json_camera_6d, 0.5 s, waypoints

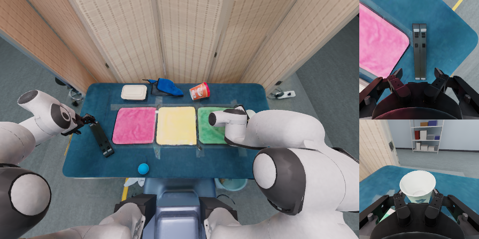R 441 -13 857, 84 -3 55, 27 89 -37, 64. L -542 51 772, 1 41 91, -80 55 -23, 85. Camera 875, -1 -41 -91
{"right": {"position": [0.441, -0.013, 0.857], "rotation": [0.472, -0.457, -0.754, 0.275, 0.889, -0.366], "gripper": 0.064}, "left": {"position": [-0.542, 0.051, 0.772], "rotation": [0.596, 0.729, -0.336, -0.803, 0.548, -0.234], "gripper": 0.085}}

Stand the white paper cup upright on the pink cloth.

{"right": {"position": [0.440, -0.007, 0.853], "rotation": [0.469, -0.489, -0.736, 0.284, 0.872, -0.399], "gripper": 0.064}, "left": {"position": [-0.542, 0.051, 0.772], "rotation": [0.596, 0.729, -0.336, -0.803, 0.548, -0.234], "gripper": 0.085}}
